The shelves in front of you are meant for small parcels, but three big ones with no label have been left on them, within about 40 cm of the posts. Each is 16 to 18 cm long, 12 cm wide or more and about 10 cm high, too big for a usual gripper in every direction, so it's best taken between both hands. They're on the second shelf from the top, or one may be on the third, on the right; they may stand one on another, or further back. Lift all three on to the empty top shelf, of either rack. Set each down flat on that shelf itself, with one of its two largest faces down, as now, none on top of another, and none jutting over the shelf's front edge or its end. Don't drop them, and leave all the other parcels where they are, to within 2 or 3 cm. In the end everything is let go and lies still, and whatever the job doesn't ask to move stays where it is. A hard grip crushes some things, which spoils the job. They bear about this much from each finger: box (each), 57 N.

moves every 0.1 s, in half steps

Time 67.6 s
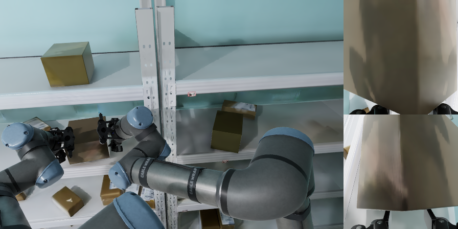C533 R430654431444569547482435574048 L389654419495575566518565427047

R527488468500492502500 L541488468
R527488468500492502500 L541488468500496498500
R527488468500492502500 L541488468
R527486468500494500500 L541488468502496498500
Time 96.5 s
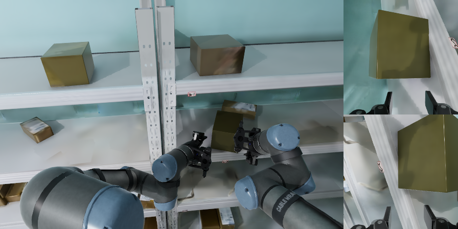C533 R574658419499575567522435573048 L533657430552534578490594466047

R498512502 L500514502502502500500
R498510502 L500512502
R498508502500502498500 L500512502
R500508500 L500510502
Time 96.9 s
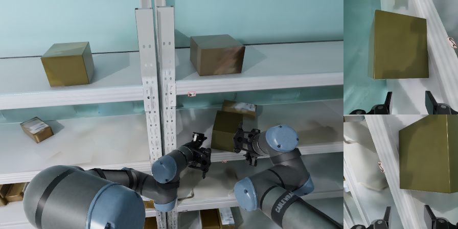C533 R574659419499575567522435573048 L533658430553533578490594467047

R500508500 L500510502
R500508500 L500510502500502500500
R498510500 L500510502
R498510502 L502512502
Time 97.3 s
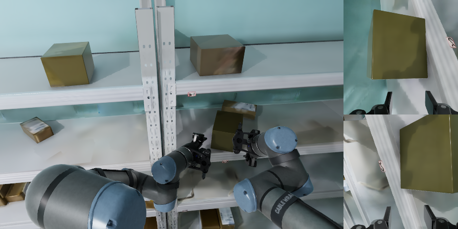C533 R574660419500575567522435573048 L533659430553533578490594467047

R498510502498502500500 L502512502502502498500
R498510502 L502512502
R498508502 L500510502
R500506500 L500508502
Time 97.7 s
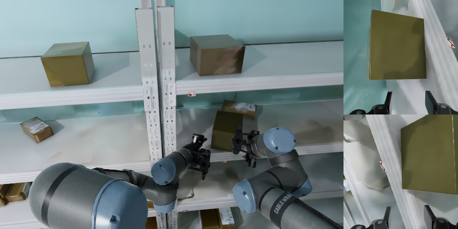C533 R573661419500575566522435573048 L533660430554532578490594468047

R500504500 L500506502
L500506500
L500504500
hold
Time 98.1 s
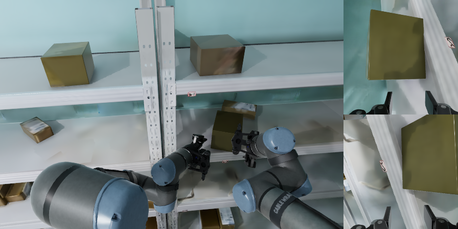C533 R573661419501575566522435573048 L533660430554531578491594469047

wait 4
R502500512 L504500511
R505500523 L509498522
R507500535 L513498532
R509498544 L514496539
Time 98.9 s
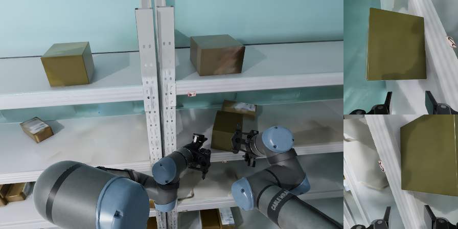C533 R574662421501575566522436573048 L534660432554532578490594468047

R509498548 L516496543
R511498548 L517496545
R511498548 L517496545
R510498550 L519496545
